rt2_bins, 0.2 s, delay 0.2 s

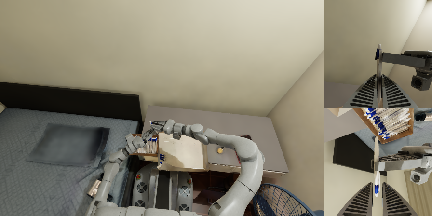R 591 108 292, 32 87 -37, -92 37 7, 22. L 580 97 241, 66 -73 20, -71 -51 49, 9. Camera -45 3 1295, 62 4 -78, 9 -100 1

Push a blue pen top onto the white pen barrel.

0 128 128 152 128 128 128 205 128 128 128 128 128 128 249
